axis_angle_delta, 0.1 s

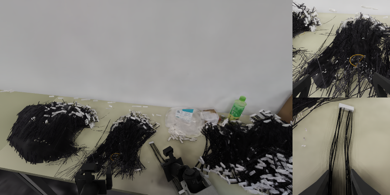R 534 -33 14, 66 41 -63, 53 -85 0, 30. L 451 259 124, 95 2 -32, 2 -100 -2, 87. Base. Camera 153 59 729, 79 0 -61, 1 -100 0

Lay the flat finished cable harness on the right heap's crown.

right position: 0.1 -0.1 0.2; rotation: -0.31 0.26 -0.91 0.5; gripper: 0.0
left position: 0.0 0.0 0.0
base: 0.0 0.0 0.0
